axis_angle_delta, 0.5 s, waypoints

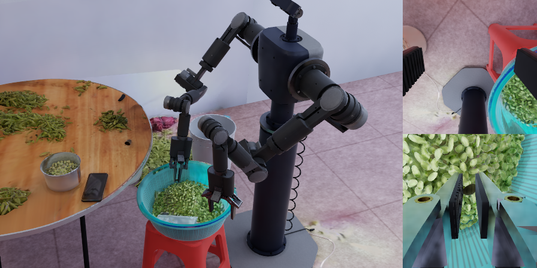R 491 -4 -128, 20 16 -97, 96 -22 16, 11. L 453 418 30, -5 2 -100, 66 -75 -5, 75. Camera 919 1472 1157, -29 -77 -56, -94 35 0

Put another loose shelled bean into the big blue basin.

right position: -3.1 2.5 -3.7; rotation: 0.97 0.21 0.12 1.1; gripper: 0.9
left position: 0.0 0.0 0.0; rotation: 0.53 0.41 -0.74 0.1
